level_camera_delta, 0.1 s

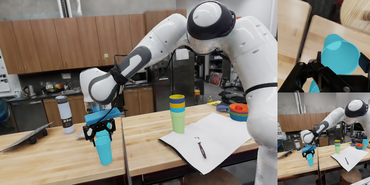R -208 367 590, 2 100 -1, -89 1 -46, 74. Camera 479, -2 24 97, 99 10 0

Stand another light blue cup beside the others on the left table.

R491498502500500503460
